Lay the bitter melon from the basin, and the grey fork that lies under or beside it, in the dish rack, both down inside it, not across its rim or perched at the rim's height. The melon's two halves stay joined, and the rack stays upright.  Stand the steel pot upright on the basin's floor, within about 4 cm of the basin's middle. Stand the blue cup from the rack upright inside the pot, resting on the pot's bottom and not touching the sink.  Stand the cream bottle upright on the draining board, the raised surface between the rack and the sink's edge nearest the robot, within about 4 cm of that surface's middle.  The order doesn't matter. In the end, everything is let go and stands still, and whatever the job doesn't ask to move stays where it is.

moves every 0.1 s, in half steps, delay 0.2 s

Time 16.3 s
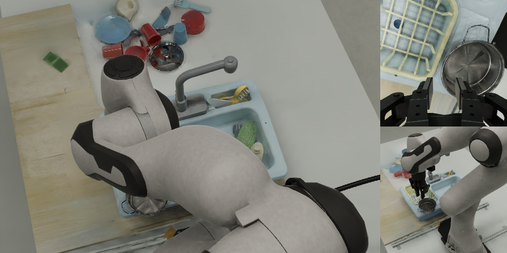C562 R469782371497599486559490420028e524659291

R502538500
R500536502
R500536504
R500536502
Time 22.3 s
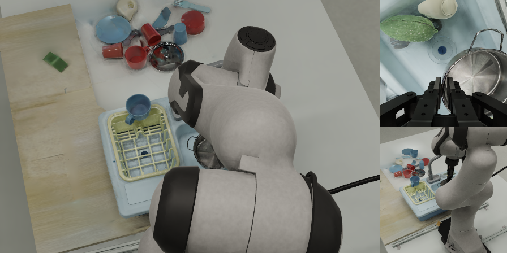C562 R516787397485599496472492404008e516656304

R519548512496516496492
R517542510496514496492
R515538511496512496492
R515536511496510496492
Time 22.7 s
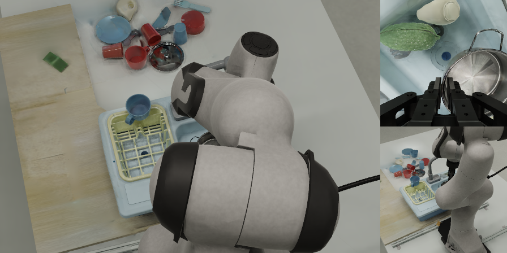C562 R517791398485599496466491406008e515655310

R515536511498510496492
R515534511498510498492
R513530509498508498492
R511524507496506496492
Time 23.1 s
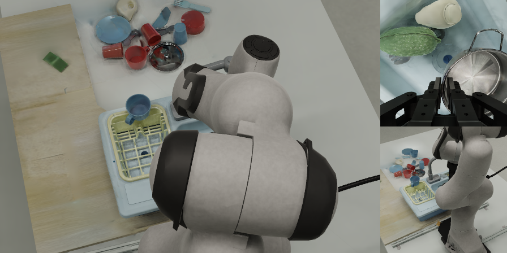C562 R518794399485599497462491408008e515655313

R509520507
R507518509
R507516507
R507516507
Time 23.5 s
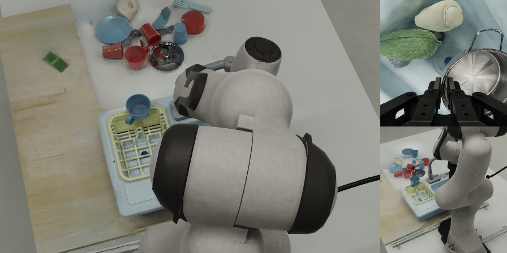C562 R519795399485599496460490409008e515655316

R505514506
R500508504
hold
R496498500
